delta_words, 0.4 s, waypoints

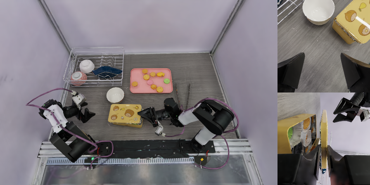R -9 831 333, -96 14 -23, -15 -99 -1, 14. L -304 805 364, 67 47 58, 66 -1 -75, 82. Camera 944, -2 86 50, 100 2 0

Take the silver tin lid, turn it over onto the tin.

R right 4 down 5 away 1 tipaway 1 cw 2 close 14 L right 0 tipaway 0 open 1
